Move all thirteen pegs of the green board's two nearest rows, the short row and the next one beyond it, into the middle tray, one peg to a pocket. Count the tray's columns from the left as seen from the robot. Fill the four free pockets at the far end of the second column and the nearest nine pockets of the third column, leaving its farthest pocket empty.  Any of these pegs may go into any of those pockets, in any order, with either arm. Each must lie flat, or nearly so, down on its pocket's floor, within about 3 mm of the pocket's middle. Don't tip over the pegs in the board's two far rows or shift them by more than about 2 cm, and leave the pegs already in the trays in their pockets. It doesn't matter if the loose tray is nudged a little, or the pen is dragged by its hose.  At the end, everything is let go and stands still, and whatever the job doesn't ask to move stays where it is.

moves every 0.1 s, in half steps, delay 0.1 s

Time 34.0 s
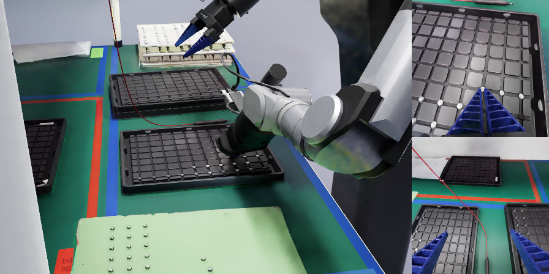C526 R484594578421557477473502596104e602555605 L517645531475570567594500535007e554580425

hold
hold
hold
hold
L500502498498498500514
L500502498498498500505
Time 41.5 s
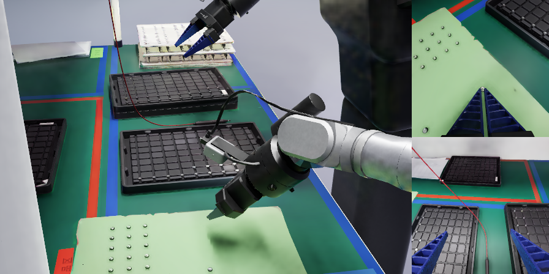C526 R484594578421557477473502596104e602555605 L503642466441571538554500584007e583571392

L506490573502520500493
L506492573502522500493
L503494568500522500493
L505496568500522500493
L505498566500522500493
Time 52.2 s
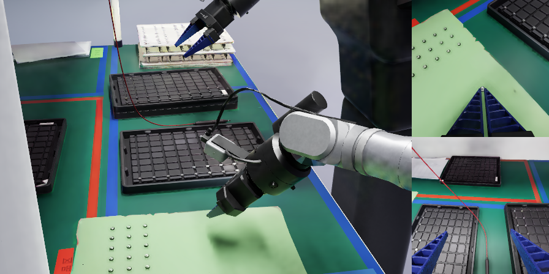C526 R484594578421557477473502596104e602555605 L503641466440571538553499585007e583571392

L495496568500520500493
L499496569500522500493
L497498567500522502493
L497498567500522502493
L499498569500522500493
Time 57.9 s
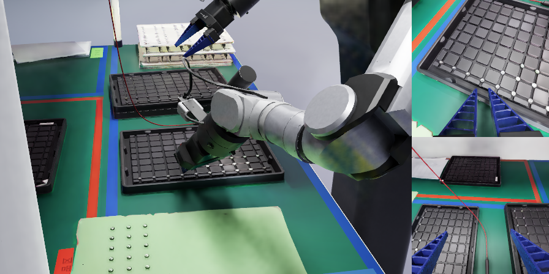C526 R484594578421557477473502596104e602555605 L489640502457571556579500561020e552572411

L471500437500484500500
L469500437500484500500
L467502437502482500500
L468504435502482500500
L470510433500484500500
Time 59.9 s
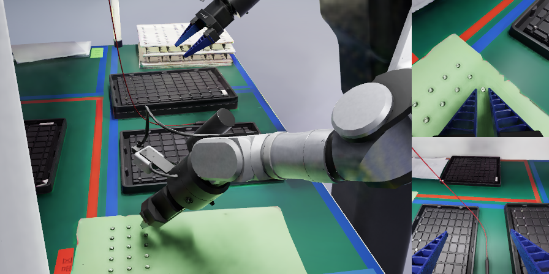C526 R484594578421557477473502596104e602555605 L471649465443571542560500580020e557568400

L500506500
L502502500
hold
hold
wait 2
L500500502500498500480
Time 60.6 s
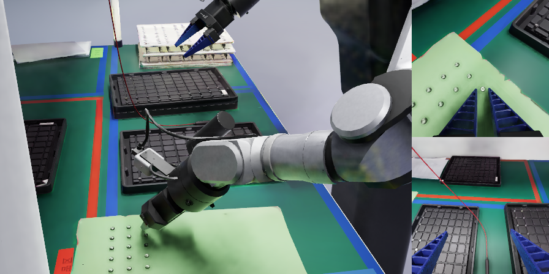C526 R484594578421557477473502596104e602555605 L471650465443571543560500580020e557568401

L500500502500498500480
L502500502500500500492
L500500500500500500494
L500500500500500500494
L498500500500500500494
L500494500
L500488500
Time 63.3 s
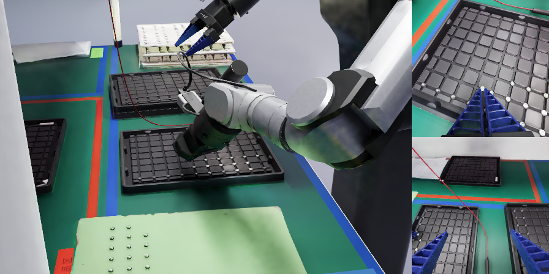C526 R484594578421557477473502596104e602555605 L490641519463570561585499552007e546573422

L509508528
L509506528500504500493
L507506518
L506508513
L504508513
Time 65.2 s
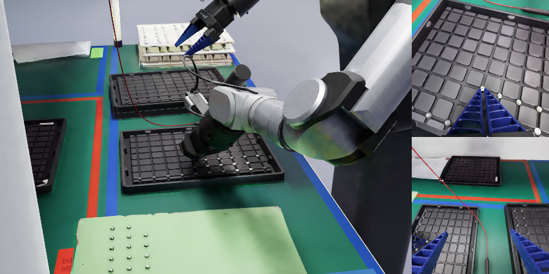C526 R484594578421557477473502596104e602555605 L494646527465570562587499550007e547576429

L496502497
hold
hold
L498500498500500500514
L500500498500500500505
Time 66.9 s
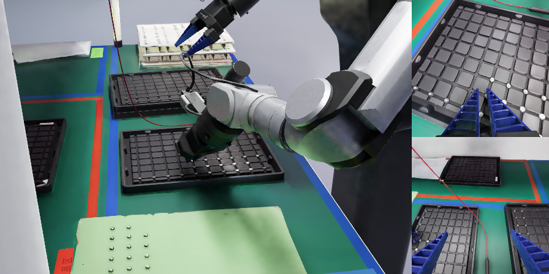C526 R484594578421557477473502596104e602555605 L490642517462571560584500554020e547574421

L481490441500488500500
L479492441502486500500
L479494439502486500500
L481496441500486500500
L479494441500484500500
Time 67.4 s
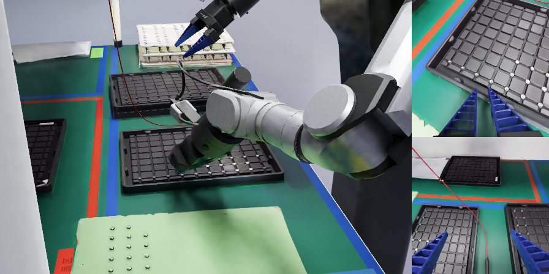C526 R484594578421557477473502596104e602555605 L485640501455571555577500563020e552572411

L481498439502484500500
L479500439502484500500
L479500439500484500500
L479498441500484500500
L479502439500484500500
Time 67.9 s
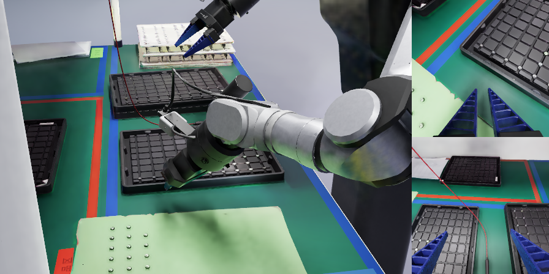C526 R484594578421557477473502596104e602555605 L481641485448571547567500574020e556571404

L479504439502484500500
L480506437502486500500
L478510435500486500500
L480512437500486500500
L482512444500488500500
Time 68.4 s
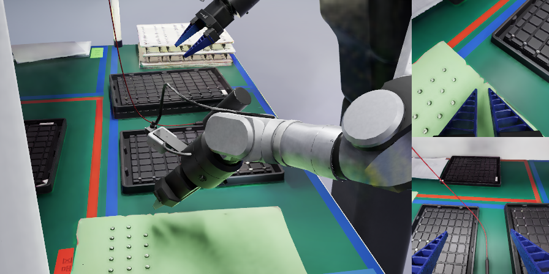C526 R484594578421557477473502596104e602555605 L476642469442570541558500581020e560569400

L487510461500492500500
L488510469
L489512471502496500500
L490514469
L494510480500496500500
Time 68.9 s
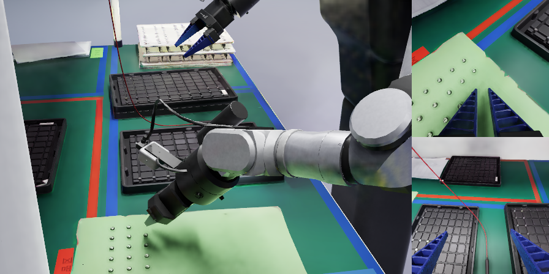C526 R484594578421557477473502596104e602555605 L473645461440570539554500584020e561568398

L495512485
L496510489
L498510491
L499510494
L497512495
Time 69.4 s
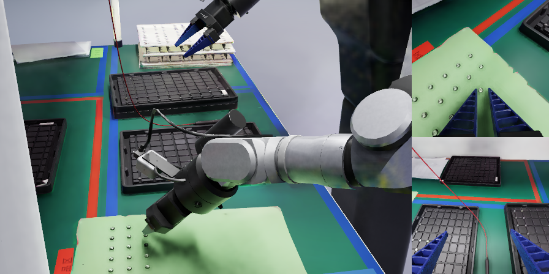C526 R484594578421557477473502596104e602555605 L472647458440570538553500585020e562568397

L498512498
L498508502
L500504502
hold
hold
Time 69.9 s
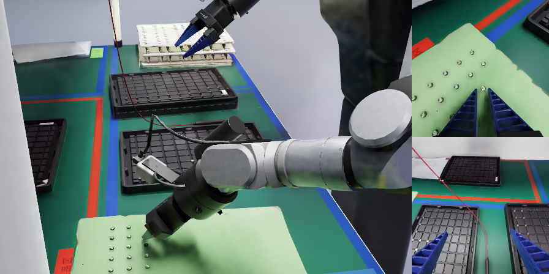C526 R484594578421557477473502596104e602555605 L472649458440570538553500585020e562568398

hold
hold
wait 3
L498500500500500500480
L498500500500500500480
L500500502500500500492
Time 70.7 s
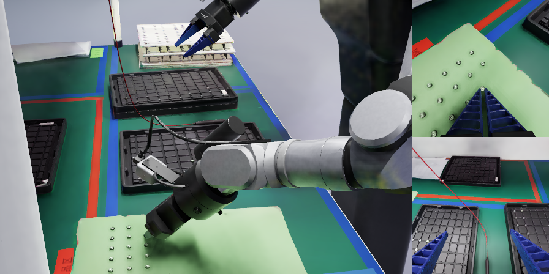C526 R484594578421557477473502596104e602555605 L472650458440570538553500585008e562569398

L500500502500500500494
L500500500500500500494
L500500498500500500494
L500494500
L500488500
L501478515500502500494
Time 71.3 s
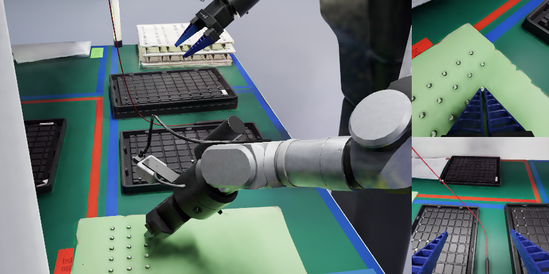C526 R484594578421557477473502596104e602555605 L473649458440570538553500585007e561568398

L503470527
L507468548500508500494
L510472565502510500494
L513478572502512500494
L515484572500514500494
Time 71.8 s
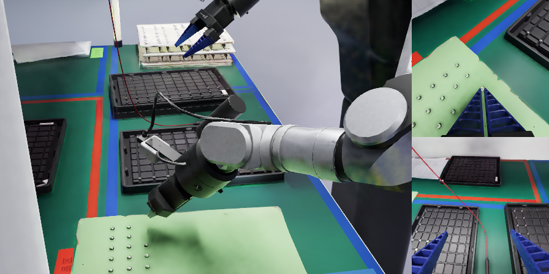C526 R484594578421557477473502596104e602555605 L474643470443571542558499581007e559569400

L513488572500516502494
L515488572500516502494
L515492570500516500493
L515492572500516500494
L515498570500516500494
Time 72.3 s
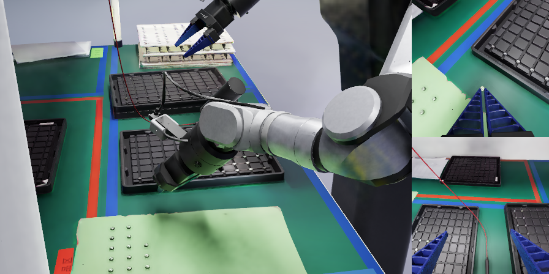C526 R484594578421557477473502596104e602555605 L478640488449570549569500572007e554570407

L515500568500516500494
L513500568500516500494
L513500568500516500494
L513502568500514500494
L513504568500512500494
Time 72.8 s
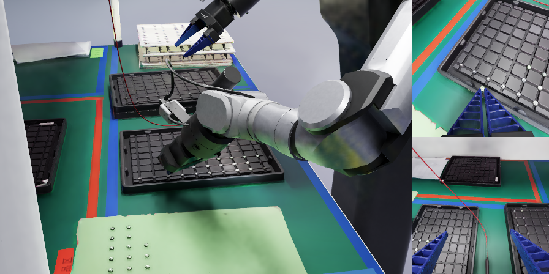C526 R484594578421557477473502596104e602555605 L481640506456570556578500562007e548571416

L514506566500512500494
L511508557498510500494
L507506540500506500494
L506506532500506500494
L507510528
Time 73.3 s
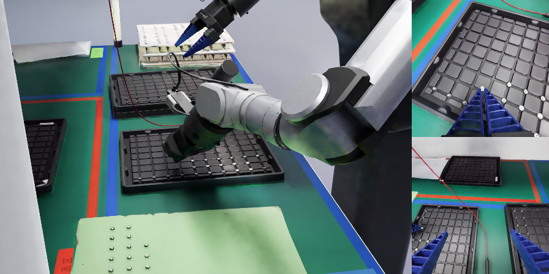C526 R484594578421557477473502596104e602555605 L484642518460570559583500556007e544573425

L506506530500504500494
L504506521
L501506515
L502508513
L502508511
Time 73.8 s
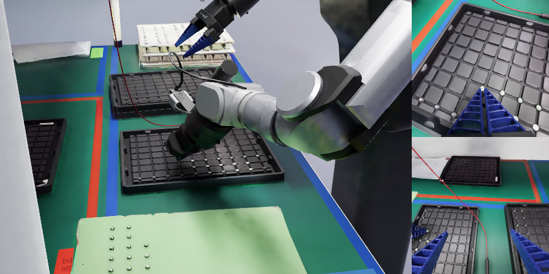C526 R484594578421557477473502596104e602555605 L485643524461570560584500554007e544573429

L504506511
L503510507
L502514502
L502512500e493494503
L502506500e492492500
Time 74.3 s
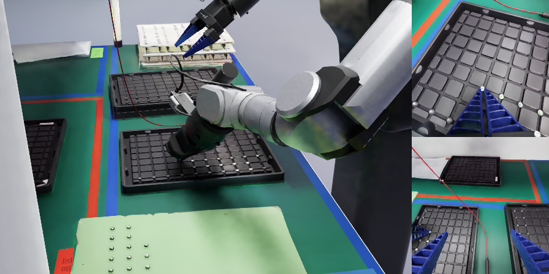C526 R484594578421557477473502596104e602555605 L485645525461570560584500555007e544574431

hold
L499502496
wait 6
L500500498
L500502498500500498506
L500504500
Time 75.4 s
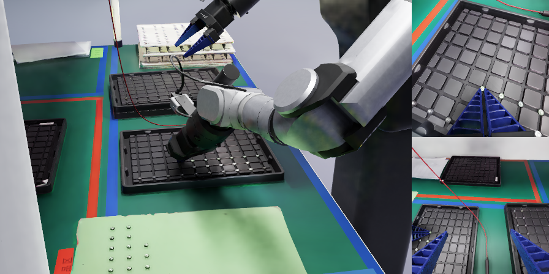C526 R484594578421557477473502596104e602555605 L485645525461570560584500554007e543573431

hold
hold
hold
hold
L500500500500500500514
L500500500500500500505
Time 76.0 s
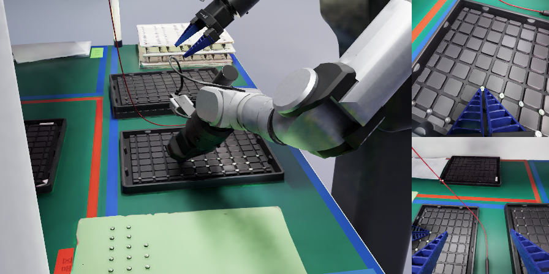C526 R484594578421557477473502596104e602555605 L485646525462571560584499554009e543573431

hold
hold
hold
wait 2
L500494498
L500488498
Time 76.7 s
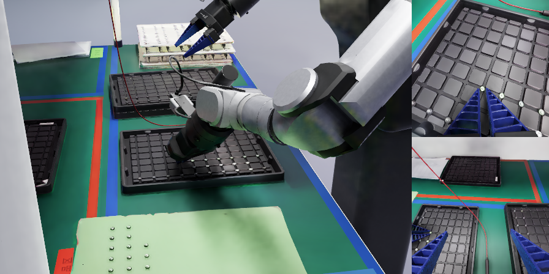C526 R484594578421557477473502596104e602555605 L485646525462571560584500554013e543573430

L495482483
L492478468500496502500
L488482447500492502508
L491484439502490500508
L489488431500488500505
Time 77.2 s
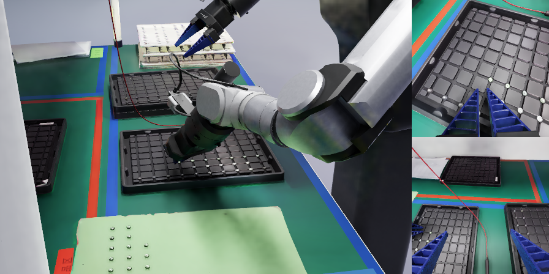C526 R484594578421557477473502596104e602555605 L484642517459571558582500557018e544572424

L490488435500488500500
L489492433502486500500
L489494431502484500500
L489496431500484500500
L489496433500484500500
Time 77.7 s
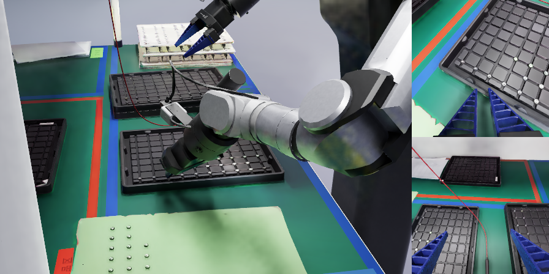C526 R484594578421557477473502596104e602555605 L481641499453571553574500567020e550571412

L489498431500482500500
L489500431500482500500
L489500433500484500500
L487500430500484500500
L489500431502484500500
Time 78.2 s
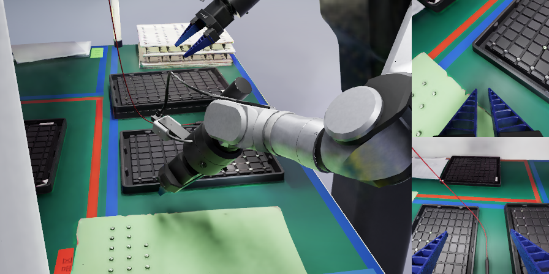C526 R484594578421557477473502596104e602555605 L478641480445571544562500578020e557570403

L489502431502484500500
L489506433500484502500
L487506432500486502500
L489510433500488500500
L488512435500488500500
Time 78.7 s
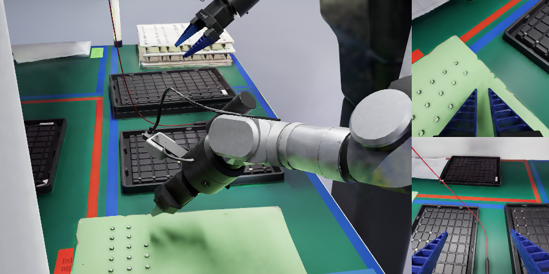C526 R484594578421557477473502596104e602555605 L475643463439570537552500585020e562568397

L494510456500492500500
L495512464500494500500
L494510468500494500500
L496512467
L496508477
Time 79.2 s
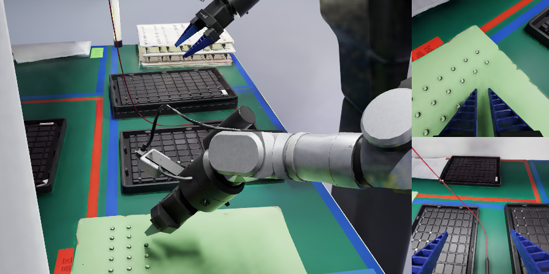C526 R484594578421557477473502596104e602555605 L474645454438570534548500588020e564567395

L498510481
L498510487
L498510487
L498508489
L498510491
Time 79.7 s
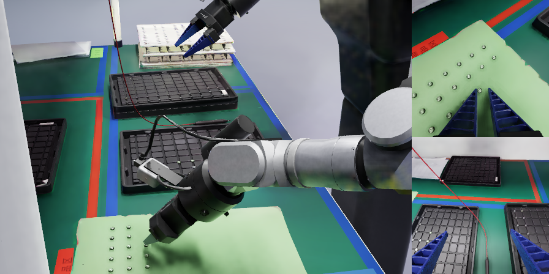C526 R484594578421557477473502596104e602555605 L473648451438570534548500588020e564566394

L497510495
L498508500
L500502502
hold
hold
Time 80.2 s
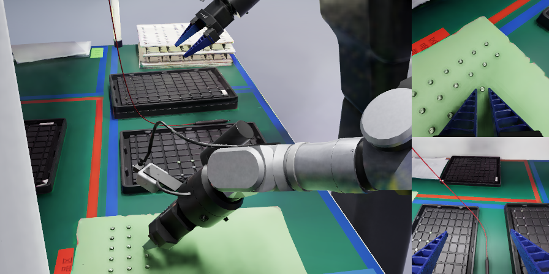C526 R484594578421557477473502596104e602555605 L473650450438571533547500588020e564567395

hold
L500500500500498500480
L500500500500498500480
L500500502502500500492
L500498500502500500493
L501500496500500500493
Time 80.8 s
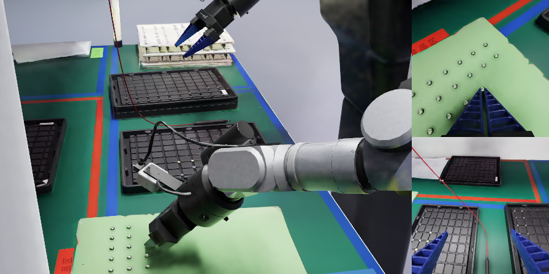C526 R484594578421557477473502596104e602555605 L473649451437570534547500588007e564567395

L501500496500498500493
L500494500
L499488504
L499480516500502500493
L499472526500504500493
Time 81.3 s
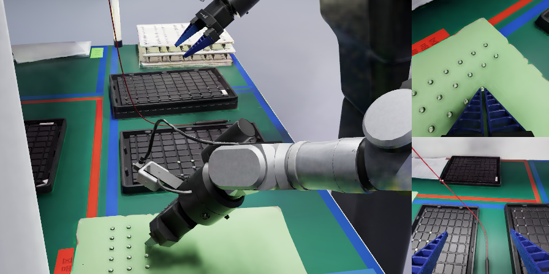C526 R484594578421557477473502596104e602555605 L474648451437571533547500588007e564567395

L499470549500508500493
L501474559500510500493
L504480572502512500493
L505484570502512500493
L505486570500514502493
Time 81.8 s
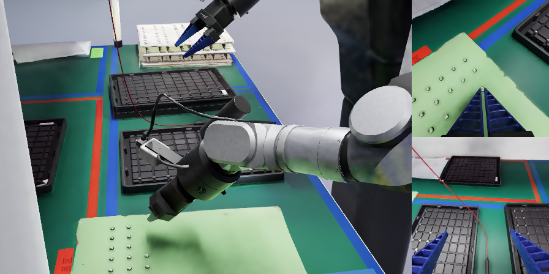C526 R484594578421557477473502596104e602555605 L474643464440571538553500585007e560567398

L503488570500514502493
L505492570500516500493
L503494568500516500493
L502496565500514500493
L503498568500516500493
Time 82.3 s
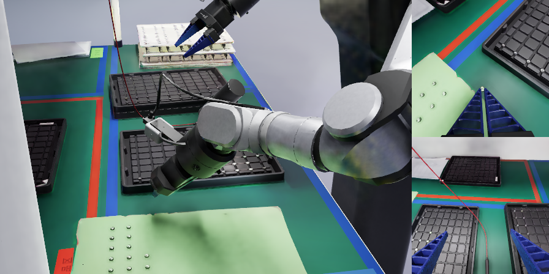C526 R484594578421557477473502596104e602555605 L475640483446570546565500576007e553569405

L504500566500516500493
L504498566500514500493
L503500568500514500493
L504502566500514500493
L502504565500514500493
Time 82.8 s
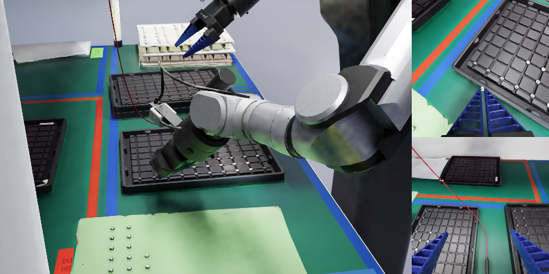C526 R484594578421557477473502596104e602555605 L476640501453571553575500567007e546569415

L502504565500514500493
L502504565500512500493
L501506557500508502493
L501504539
L501508529500504500493
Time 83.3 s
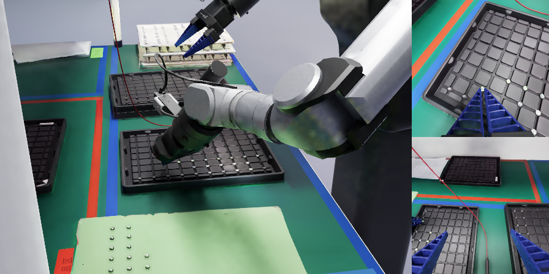C526 R484594578421557477473502596104e602555605 L477641515458570557580500560007e541569425

L499508528
L499506528500504500493
L500504520
L499506514
L499508514
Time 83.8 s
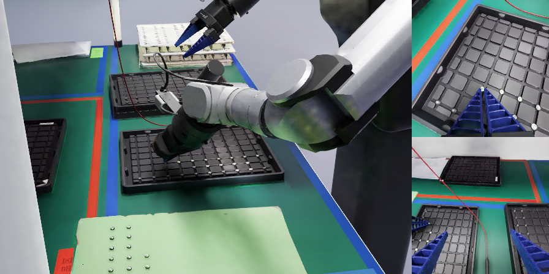C526 R484594578421557477473502596104e602555605 L477643521459571558582500558007e540570430

L500506512
L500506510
L499504506
L500506502
L498510502
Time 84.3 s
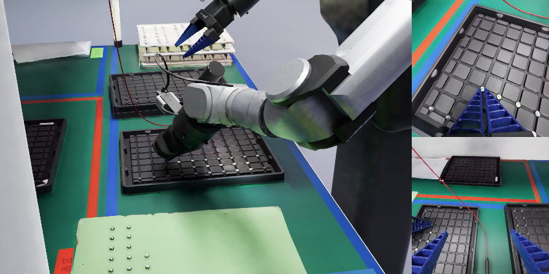C526 R484594578421557477473502596104e602555605 L477644524459571558582500558007e540570433

L500510502
L500506500e494494501
Le494492499
hold
hold
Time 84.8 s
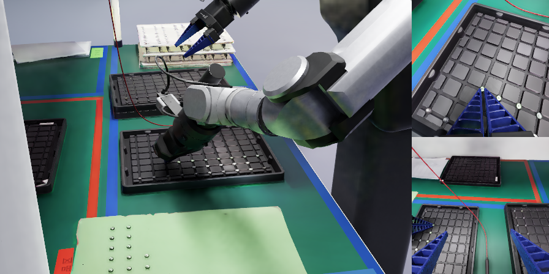C526 R484594578421557477473502596104e602555605 L478645524459571558582500557007e539570434

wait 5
L500502500500502500506
L500504498
L498504498
hold
hold
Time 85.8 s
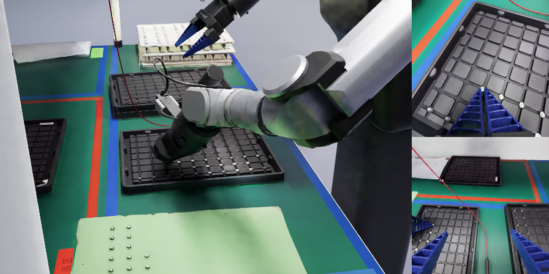C526 R484594578421557477473502596104e602555605 L477646523459571558582500557007e539569433

hold
L504500503500500500514
L504500503500500500505
L504500503
hold
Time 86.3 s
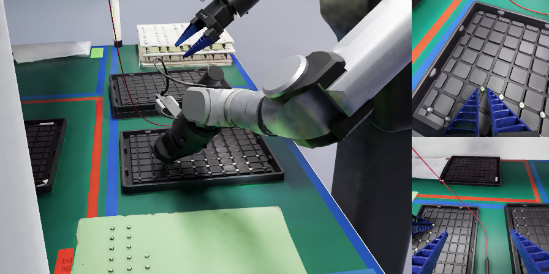C526 R484594578421557477473502596104e602555605 L477646524459571558582500557013e539569433

hold
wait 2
L500494498
L500488498
L496484479500498500500
L493480464500496502500
